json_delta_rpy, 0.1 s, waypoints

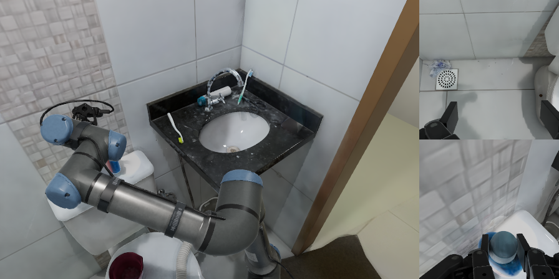R 669 -104 41, 54 -38 -75, -59 -81 -2, 32. L 371 363 -70, 47 1 -88, 2 -100 0, 87. Camera -118 1 701, 60 -43 -68, -58 -81 1

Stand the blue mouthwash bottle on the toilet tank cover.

{"right": {"position": {"x": 0.4, "y": 0.5, "z": -0.4}, "rotation": {"roll": 0.1, "pitch": 0.0, "yaw": 0.0}, "grip": 0.00}}
